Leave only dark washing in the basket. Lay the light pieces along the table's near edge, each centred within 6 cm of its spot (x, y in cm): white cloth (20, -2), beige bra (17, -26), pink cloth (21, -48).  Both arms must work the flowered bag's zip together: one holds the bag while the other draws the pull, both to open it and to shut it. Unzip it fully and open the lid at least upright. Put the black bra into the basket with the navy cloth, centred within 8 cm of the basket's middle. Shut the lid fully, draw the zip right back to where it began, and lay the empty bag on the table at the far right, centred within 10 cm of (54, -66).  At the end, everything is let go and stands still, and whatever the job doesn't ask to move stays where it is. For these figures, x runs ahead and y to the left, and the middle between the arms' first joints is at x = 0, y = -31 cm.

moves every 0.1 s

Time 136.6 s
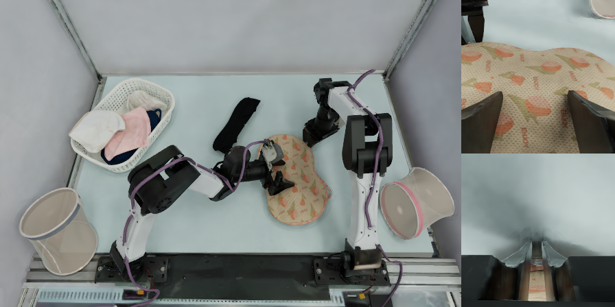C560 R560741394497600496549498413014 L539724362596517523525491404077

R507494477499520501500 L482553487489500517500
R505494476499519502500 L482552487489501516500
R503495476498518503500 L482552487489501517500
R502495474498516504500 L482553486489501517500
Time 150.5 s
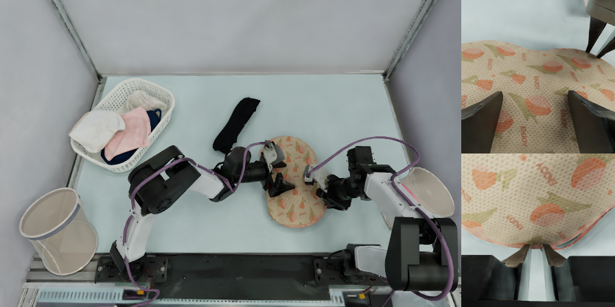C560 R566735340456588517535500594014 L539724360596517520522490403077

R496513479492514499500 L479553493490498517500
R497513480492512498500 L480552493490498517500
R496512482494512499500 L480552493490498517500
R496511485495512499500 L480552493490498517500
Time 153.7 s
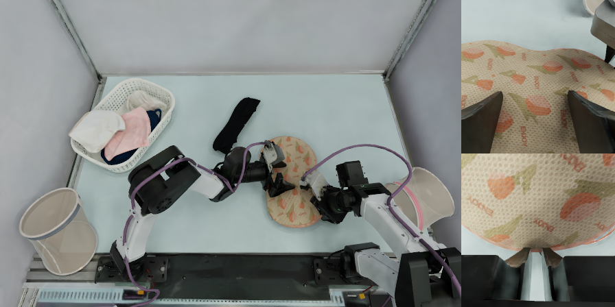C560 R563738332464590523558503581011 L539724360596517520522490403077

R499498503502500501495 L480552493490498517500
R500498499502502500508 L480552493490498517500
R502497495501505500500 L479553493490498517500
R501498494501508500500 L479553493490498517500
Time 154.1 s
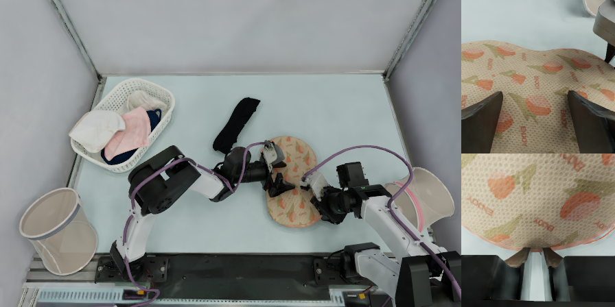C560 R563737332464590525559501581011 L539724360596517520522490403077

R501498492500510500500 L479553493490498517500
R499499490498512500500 L480553493490498517500
R499499489497514500500 L480552493490498517500
R498499489497515500500 L480552493490498517500
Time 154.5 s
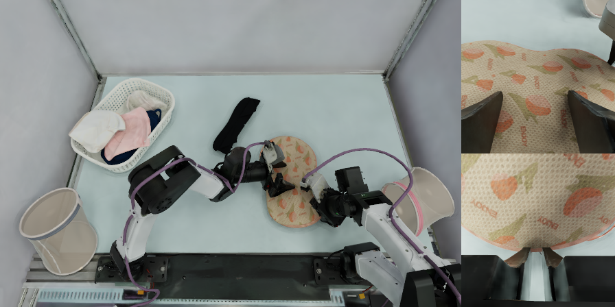C560 R562737331466589530565499576011 L539724360596517520522490403077

R498499489497515500500 L479553493490498518500
R498499489497515500500 L479553493490498518500
R498500489496514500500 L479553493490498518500
R498500490496513501500 L479553493490498518500
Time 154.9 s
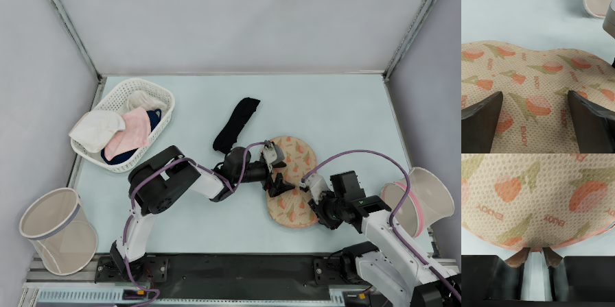C560 R561737329469589533571499570011 L539724360596517520522490403077

R498500490496513501500 L479553493490498518500
R497500490497512501500 L479553493490498518500
R497500490497512501500 L479553493490498518500
R497500491497511501500 L479553493490498518500
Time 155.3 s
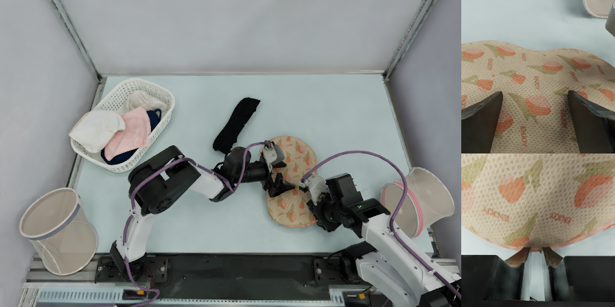C560 R559737328471589535576499564011 L539724360596517520522490403077

R498500492497511500500 L479553493490498518500
R498500492497511500500 L479553493490498518500
R498500493498511500500 L479553493490498518500
R499500493498511500500 L479553493490498518500
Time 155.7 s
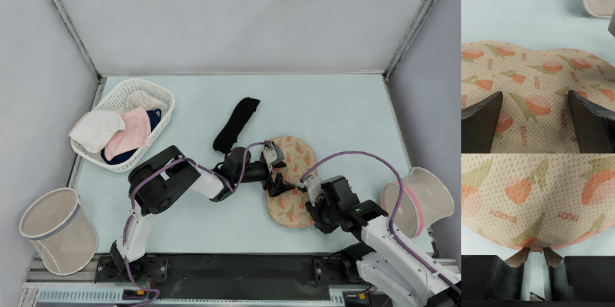C560 R558737326473589536580500560011 L539724360596517520522490403077

R499500494499512500500 L479553493490498518500
R500500494499512500500 L479553493490498517500
R500500495499512500500 L479553493490498517500
R500500496499512500500 L480553493490498517500
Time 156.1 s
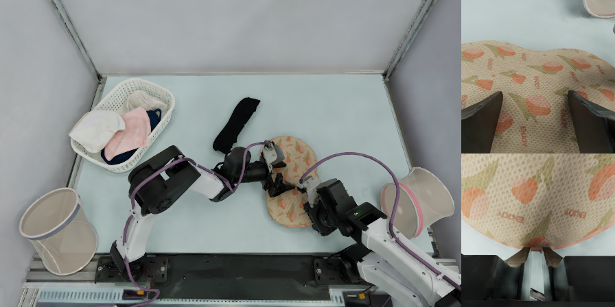C560 R556737325475589538583500555011 L539724360596517520522490403077

R500500496499512499500 L480552493490498517500
R500499497499512499500 L480552493490498517500
R501499497499512499500 L479553493490498518500
R501499497499512499500 L479553493490498518500
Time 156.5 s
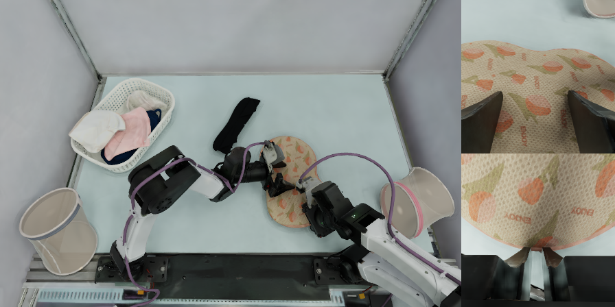C560 R555737324476589539586501551011 L539724360596517520522490403077

R501499498500512499500 L479553493490498518500
R501499498500512499500 L479553493490498518500
R501499499500512499500 L479553493490498518500
R502499499500512499500 L479553493490498518500
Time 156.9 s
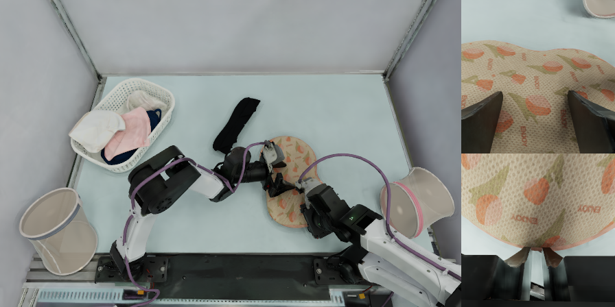C560 R553737323478589540589502545011 L539724360596517520522490403077

R502499499500513498500 L479553493490498518500
R502498499500513498500 L479553493490498518500
R502498499500513498500 L479553493490498518500
R503498500500513497500 L480553493490498517500
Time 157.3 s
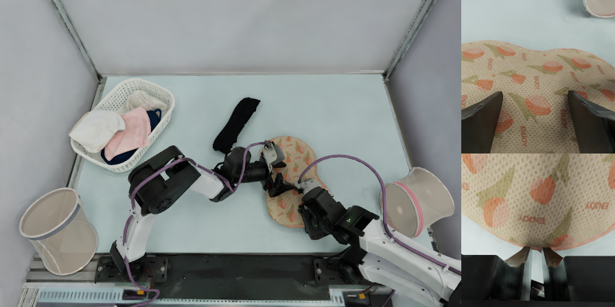C560 R551738322479588542592504540011 L539724360596517521522490403077

R503498500500513497500 L479553493490498517500
R504498501501513496500 L479553493490498517500
R505498501502513496500 L480553493490498517500
R506498501502513496500 L480552493490498517500
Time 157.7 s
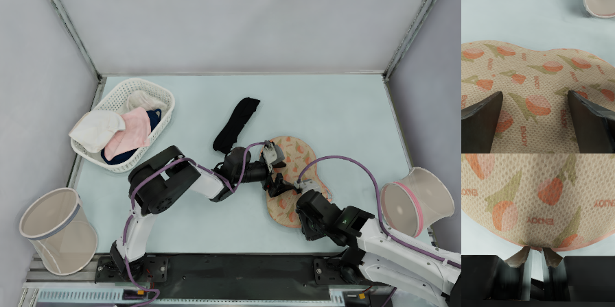C560 R548738322480588543594505534011 L539724360596517521522490403077

R506498501502513496500 L480552493490498517500
R507498501502513496500 L479553493490498517500
R507498501502514495500 L479553493490498517500
R508498502502514495500 L480553493490498517500
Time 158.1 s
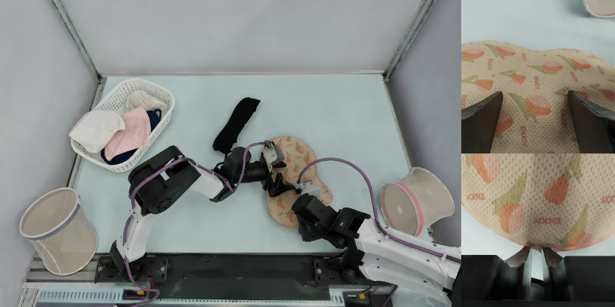C560 R546738321481587546596506528011 L539724360596517521522490403077

R508497502503514494500 L480552493490498517500
R508497502503514494500 L480552493490498517500
R508497502504514494500 L479553493490498517500
R509497502503514494500 L479553493490498517500
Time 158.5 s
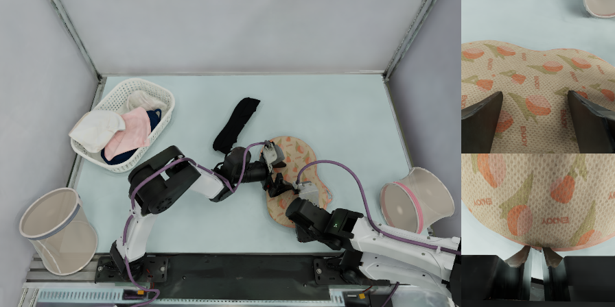C560 R544738321484586548597506522011 L539724360596517521522490403077

R509497502503513495500 L480553493490498517500
R509497502503513495500 L480552493490498517500
R509497501503513494500 L480552493490498517500
R509497501503513494500 L479553493490498517500
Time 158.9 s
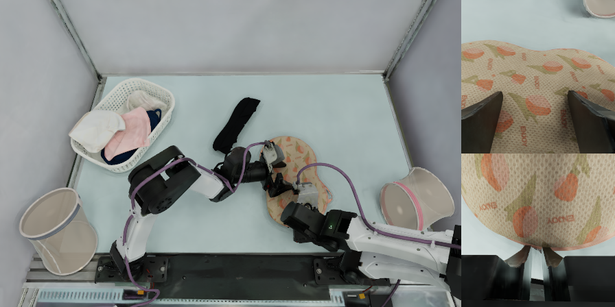C560 R542738321487585551599506514011 L539724360596517521522490403077

R509497502503513494500 L479553493490498517500
R509497501503513494500 L480553493490498517500
R509498501503513493500 L480552493490498517500
R509498501504513493500 L480552493490498517500
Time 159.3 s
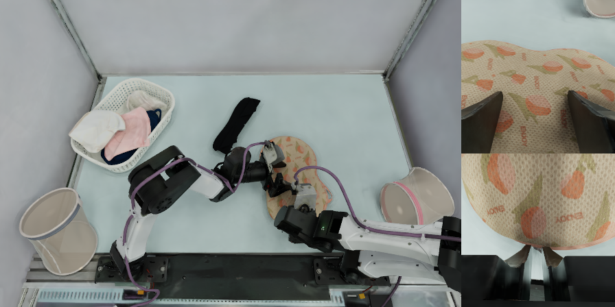C560 R540738321491584554600507506011 L539724360596517521522490403077

R509497502504514493500 L480553493490498517500
R510498501503514493500 L479553493490498517500
R512499500503514493500 L479553493490498517500
R512499500503514492500 L479553493490498517500
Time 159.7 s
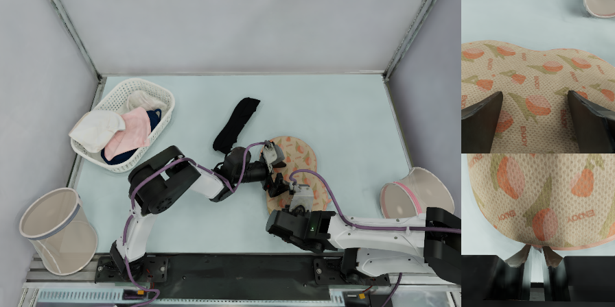C560 R537738321495582556600507498011 L539724360596517521522490403077

R513499500503514492500 L480552493490498517500
R513499500503514491500 L480552493490498517500
R514499499503514490500 L480552493490498517500
R514499499503514490500 L480553493490498517500
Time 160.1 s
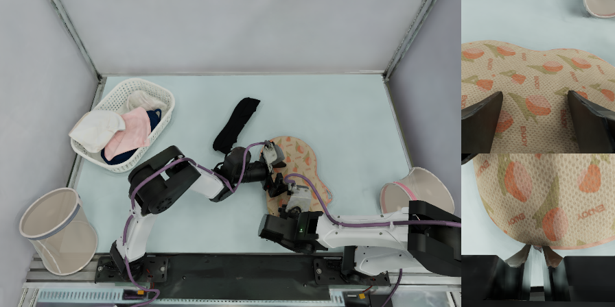C560 R534738322501580560599508487011 L539724360596517521522490403077

R513499499502515490500 L480553493490498517500
R512499499502515490500 L479553493490498517500
R510499499501515490500 L479553493490498517500
R509499499501515489500 L480552493490498517500
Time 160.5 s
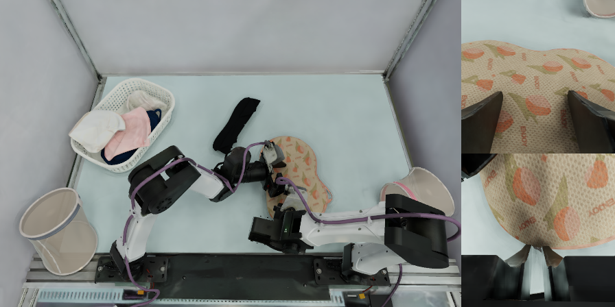C560 R531738324508578562597508477011 L539724360596517521522490403077

R508499499501515490500 L480552493490498517500
R506499500500515489500 L480552493490498517500
R505499500500514490500 L480553493490498517500
R504499500499513490500 L479553493490498517500
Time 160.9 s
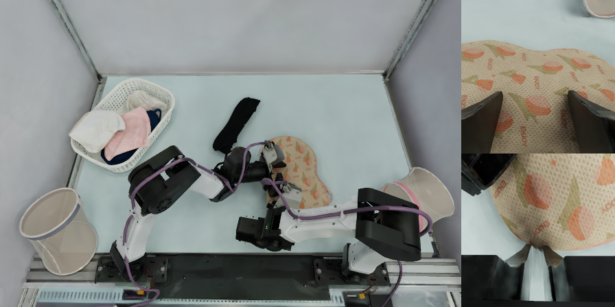C560 R528738326519575563594505465011 L539724360596517521522490403077

R504499500499511492500 L479553493490498517500
R504499499498510493500 L480553493490498517500
R506499497498508494500 L480552493490498517500
R505499498498507495500 L480552493490498517500
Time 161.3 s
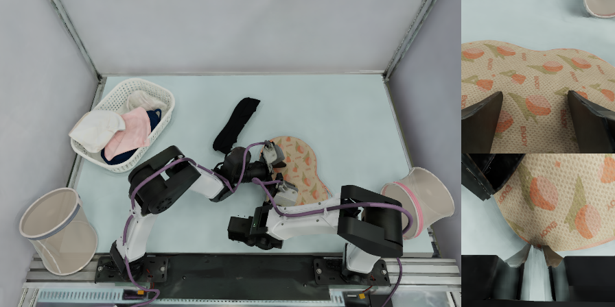C560 R526738327527573563591502458011 L539724360596517521522490403077

R502499500498507496500 L479553493490498517500
R500500501498507496500 L480553493490498517500
R497500503498508497500 L480552493490498517500
R496499503499507498500 L480552493490498517500
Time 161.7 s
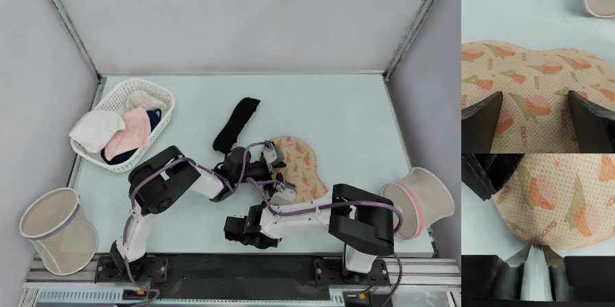C560 R526738327532572561590497456011 L539724360596517521522490403077

R496499503499507500500 L479553493490498517500
R495499503500506501500 L479553493490498517500
R495499503500505502500 L480552493490498517500
R495499503500505502500 L480552493490498517500
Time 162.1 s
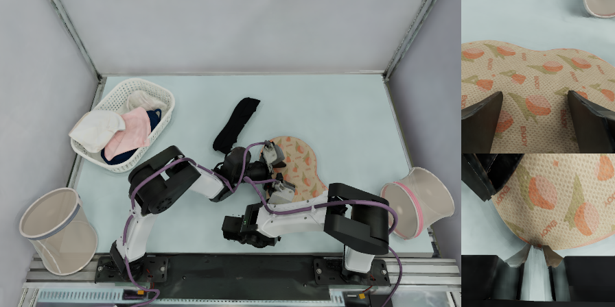C560 R526738327534572560589496454011 L539724360596517521522490403077

R495499503501504503500 L480552493490498517500
R495499503501504503500 L479552493490498517500
R495499503501504502500 L479553493490498517500
R495499503501504502500 L480553493490498517500
R495499503501504502500 L480552493490498517500
R496499503500504502490 L485540494493499513500
R497500502500503502490 L489528495495499509500
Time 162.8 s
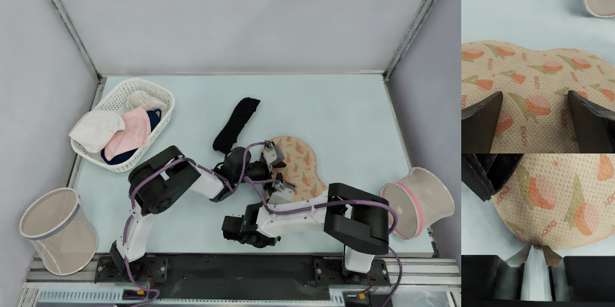C560 R526738327534572560589496454011 L539724360596517521522490403077

R497500502500502502491 L494516497498500505500
R498500501 L498504498500500501500
R499500501500501501491 L502489500503501497500
R499501500 L504477502506501494500
